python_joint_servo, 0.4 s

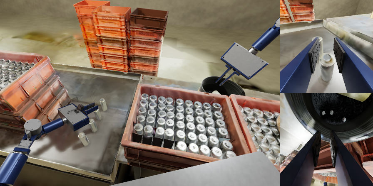R joints 13 45 -32 -36 137 88 51, 540 -513 283, 3 40 -91, -90 -38 -20, 15. L joints -103 -90 101 -77 -68 43 72, 664 153 93, 60 -74 -29, -78 -63 0, 25. Torso joints 549. Base. Head -12 46. Camera 118 -11 721, 69 -14 -71, -20 -98 1
right.servo_j([0.233, 0.787, -0.560, -0.635, 2.398, 1.544, 0.895])
right.gripper.move(0.015)
left.servo_j([-1.797, -1.564, 1.760, -1.348, -1.190, 0.752, 1.250])
left.gripper.move(0.025)
torso.move(0.549)
base.move(0.000, 0.000, 0.000)
head.move(-0.201, 0.798)

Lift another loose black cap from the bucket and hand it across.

right.servo_j([0.235, 0.782, -0.563, -0.642, 2.396, 1.543, 0.902])
left.gripper.move(0.024)
base.move(0.000, 0.000, -0.002)
